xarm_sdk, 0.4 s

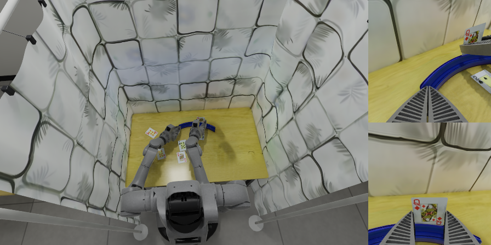R 627 -156 77, 81 -30 -50, -26 -95 16, 60. L 607 12 36, 67 -50 -55, -60 -80 0, 0. Camera -147 -12 1447, 49 -1 -87, -6 -100 -3
right.set_servo_cartesian([626.8, -155.7, 77.3, 162.4, -58.3, 0.0])
right.set_gripper_position(421)
left.set_servo_cartesian([607.0, 12.2, 35.6, -179.7, -56.8, -37.4])
left.set_gripper_position(0)

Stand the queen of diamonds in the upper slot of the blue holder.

right.set_servo_cartesian([629.7, -161.2, 73.2, 172.5, -59.9, -8.8])
right.set_gripper_position(343)
left.set_servo_cartesian([605.1, 13.3, 31.7, -179.8, -56.3, -37.2])
